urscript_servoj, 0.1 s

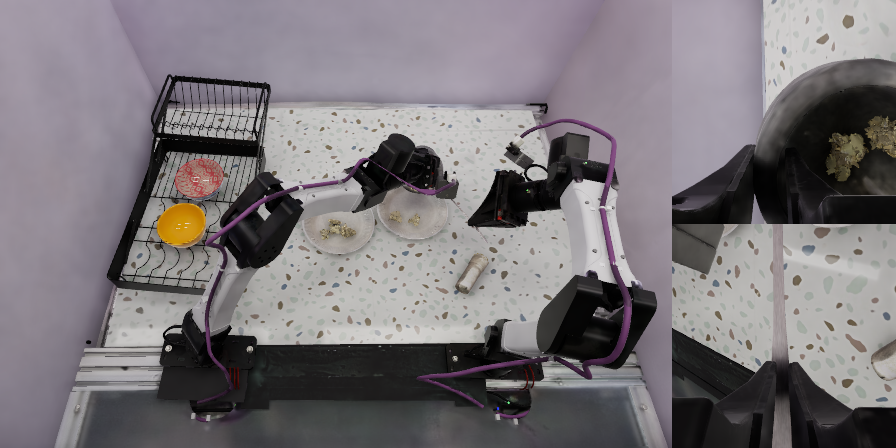R joints -13 77 68 -66 -41 -5, 246 -242 191, 32 60 -73, 8 -79 -61, 9. L joints -49 126 92 14 4 67, 437 -161 151, 57 -75 -34, -52 0 -85, 17. Camera -195 32 942, 49 1 -87, 4 -100 1
servoj([-0.2211, 1.3357, 1.1786, -1.1601, -0.7201, -0.0869]) # right
rq_move(227) # right
servoj([-0.8537, 2.1940, 1.5995, 0.2472, 0.0666, 1.1702]) # left
rq_move(206) # left

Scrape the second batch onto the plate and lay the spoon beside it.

servoj([-0.1737, 1.3489, 1.1723, -1.0522, -0.7165, 0.0021]) # right
rq_move(255) # right
servoj([-0.8536, 2.1885, 1.5931, 0.3680, 0.0670, 1.1708]) # left
rq_move(255) # left
